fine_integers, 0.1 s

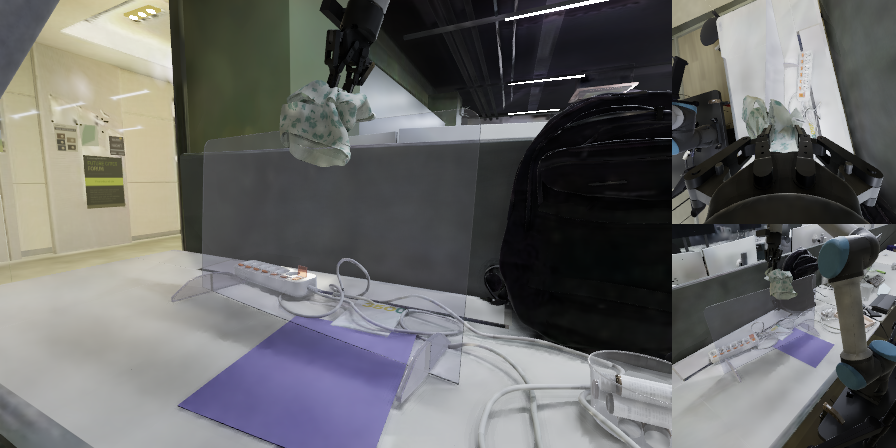R 633 -17 478, -13 30 -95, 96 -20 -20, 35. Camera 14 -324 295, 88 45 -13, 45 -89 1
63255,-1740,47777,-22084,-17520,-1185,3465

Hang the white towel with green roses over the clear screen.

63612,-1755,47579,-21982,-17408,-1081,0
